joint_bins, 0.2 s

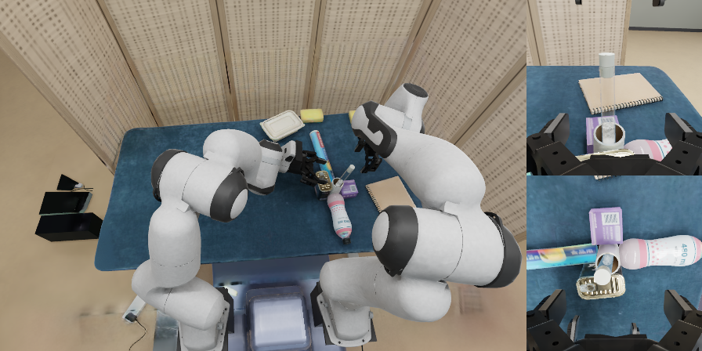R joints -1 -17 -17 -140 7 119 25, 414 -346 265, -2 20 -98, -100 1 3, 85. L joints -29 24 -4 -122 -97 121 94, 428 -234 180, -15 -93 -34, -99 14 7, 85. Camera -143 17 1159, 51 -1 -86, -7 -100 -3

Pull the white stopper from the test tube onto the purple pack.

128 131 127 130 129 128 126 255 128 132 127 131 124 126 131 255
